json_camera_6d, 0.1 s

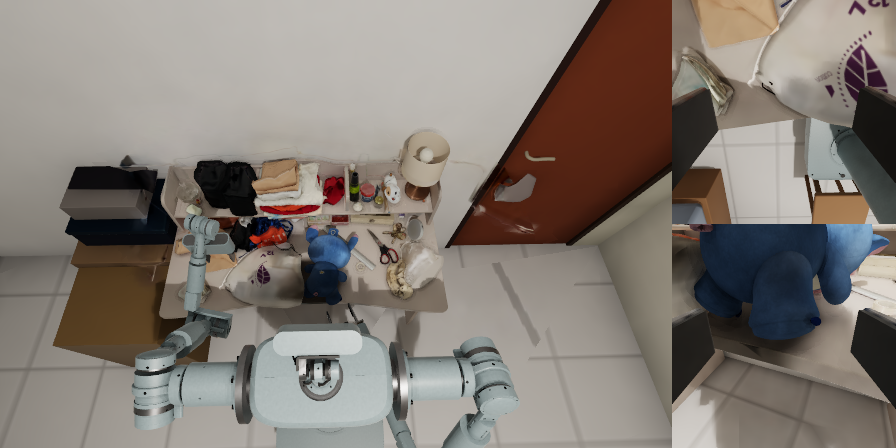R 12 359 1484, -35 -71 61, 93 -32 17, 88. L -442 130 1387, 2 45 89, 100 -3 0, 88. Camera 1537, 0 -48 -88
{"right": {"position": [0.012, 0.359, 1.484], "rotation": [-0.076, -0.631, -0.772, 0.934, -0.317, 0.167], "gripper": 0.088}, "left": {"position": [-0.442, 0.130, 1.387], "rotation": [-0.031, -0.894, 0.447, 0.999, -0.035, 0.000], "gripper": 0.088}}

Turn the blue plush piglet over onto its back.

{"right": {"position": [0.009, 0.352, 1.491], "rotation": [-0.073, -0.633, -0.771, 0.934, -0.313, 0.169], "gripper": 0.088}, "left": {"position": [-0.442, 0.130, 1.387], "rotation": [-0.031, -0.893, 0.448, 0.999, -0.035, 0.000], "gripper": 0.088}}
